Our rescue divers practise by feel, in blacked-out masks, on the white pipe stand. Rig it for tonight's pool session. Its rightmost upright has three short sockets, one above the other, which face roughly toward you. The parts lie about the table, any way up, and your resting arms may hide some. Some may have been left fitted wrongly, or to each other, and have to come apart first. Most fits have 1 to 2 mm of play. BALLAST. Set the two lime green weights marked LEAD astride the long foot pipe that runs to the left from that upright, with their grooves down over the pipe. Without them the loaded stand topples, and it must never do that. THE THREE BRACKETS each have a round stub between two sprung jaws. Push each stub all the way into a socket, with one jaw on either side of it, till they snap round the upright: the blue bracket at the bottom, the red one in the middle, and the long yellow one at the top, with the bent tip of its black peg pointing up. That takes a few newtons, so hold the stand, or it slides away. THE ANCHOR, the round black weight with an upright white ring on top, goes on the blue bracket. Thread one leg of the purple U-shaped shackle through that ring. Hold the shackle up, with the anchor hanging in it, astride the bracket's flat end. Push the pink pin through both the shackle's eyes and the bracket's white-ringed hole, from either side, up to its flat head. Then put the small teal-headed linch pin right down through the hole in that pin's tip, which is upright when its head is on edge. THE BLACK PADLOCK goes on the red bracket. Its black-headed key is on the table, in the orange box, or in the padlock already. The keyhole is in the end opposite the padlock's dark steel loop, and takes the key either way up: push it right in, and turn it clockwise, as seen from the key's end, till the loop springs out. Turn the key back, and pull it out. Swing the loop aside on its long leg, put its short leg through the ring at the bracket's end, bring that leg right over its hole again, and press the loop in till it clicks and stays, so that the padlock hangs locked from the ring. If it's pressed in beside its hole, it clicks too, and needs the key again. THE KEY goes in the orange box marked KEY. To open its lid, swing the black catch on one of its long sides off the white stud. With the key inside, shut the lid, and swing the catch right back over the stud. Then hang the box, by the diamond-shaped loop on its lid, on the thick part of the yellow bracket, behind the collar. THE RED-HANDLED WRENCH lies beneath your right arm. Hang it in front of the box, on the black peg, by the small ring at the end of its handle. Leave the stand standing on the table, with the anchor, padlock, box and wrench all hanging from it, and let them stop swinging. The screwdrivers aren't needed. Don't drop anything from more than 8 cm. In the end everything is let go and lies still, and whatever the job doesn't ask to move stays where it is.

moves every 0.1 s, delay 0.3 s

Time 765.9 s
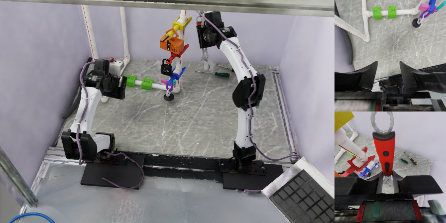C547 R542702545481550584596492526028 L445736497524570568595499468069

R494445500519501511490
R496452503517502509490
R496454503517502509490
R496454503517502509490
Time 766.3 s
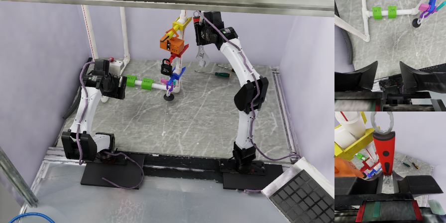C547 R539695543478543587596495527028 L445736497524570568595499468069

R496455502516501509490
R497458502515500508490
R498466503513500506490
R497477506509500504490
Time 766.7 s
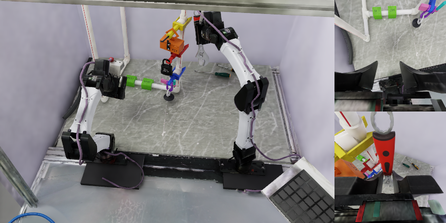C547 R539692543478539589597496526028 L445736497524570568595499468069

R497488507506500503490
R496497507
R496501505
R497504504
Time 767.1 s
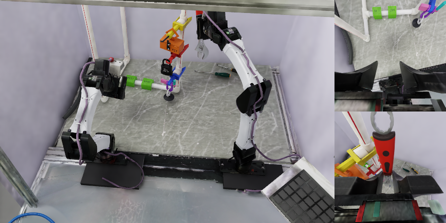C547 R539683542477529593597498525028 L445736497524570568595499468069

R498507503
R498507503
R498508503
R498507503
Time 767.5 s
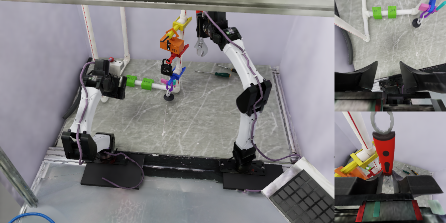C547 R538681543476526594597499525028 L445736497524570568595499468069

R498507503
R498507502
R499506501
R499503500
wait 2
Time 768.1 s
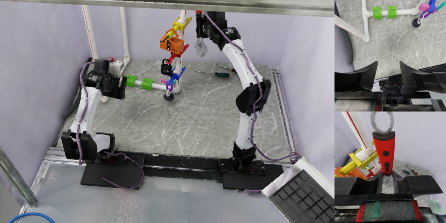C547 R538683544477527593597498525028 L445736497524570568595499468069

hold
R493485488504498503490
R485470477507496506490
R478459464510493508490
R477447453513492510490
R481446449513493509490
